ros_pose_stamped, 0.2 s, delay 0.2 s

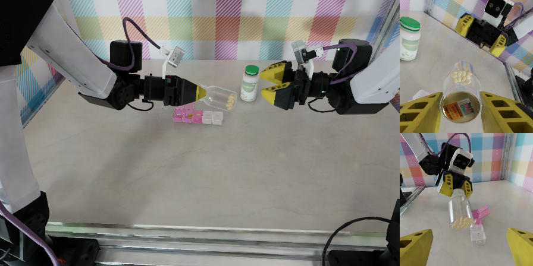R 368 -121 153, 10 99 -4, 99 -10 -5, 77. L 357 35 133, 17 -97 -18, -85 -23 48, 37. Camera -150 5 479, 72 5 -69, 5 -100 -1
right_pose: {position: {x: 0.3677, y: -0.1211, z: 0.1533}, orientation: {x: -0.545, y: -0.471, z: -0.503, w: 0.478}}
right_gripper: {position: 0.0766}
left_pose: {position: {x: 0.3566, y: 0.0352, z: 0.1334}, orientation: {x: 0.693, y: -0.332, z: 0.370, w: 0.522}}
left_gripper: {position: 0.0374}

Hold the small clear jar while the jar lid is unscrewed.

right_pose: {position: {x: 0.3417, y: -0.0704, z: 0.1589}, orientation: {x: -0.489, y: -0.514, z: -0.474, w: 0.521}}
right_gripper: {position: 0.0776}
left_pose: {position: {x: 0.3270, y: 0.0643, z: 0.1633}, orientation: {x: 0.570, y: -0.418, z: 0.468, w: 0.530}}
left_gripper: {position: 0.0326}
